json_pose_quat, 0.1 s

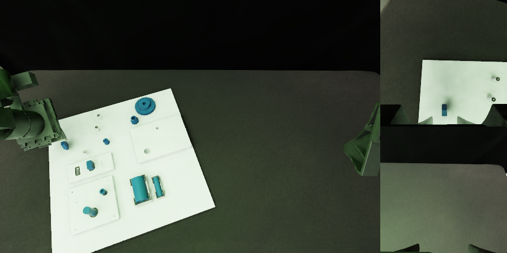R 336 -252 232, 73 -1 -68, -1 -100 1, 74. L 430 391 64, 47 18 -86, 36 -93 0, 37. Camera 201 32 567, 47 3 -88, 1 -100 -2
{"right": {"position": [0.336, -0.252, 0.232], "rotation": [0.004, 0.916, -0.002, 0.401], "gripper": 0.074}, "left": {"position": [0.430, 0.391, 0.064], "rotation": [0.049, -0.949, -0.177, -0.257], "gripper": 0.037}}

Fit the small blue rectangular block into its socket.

{"right": {"position": [0.336, -0.253, 0.232], "rotation": [0.004, 0.916, -0.002, 0.400]}, "left": {"position": [0.434, 0.394, 0.056], "rotation": [0.049, -0.950, -0.179, -0.251]}}
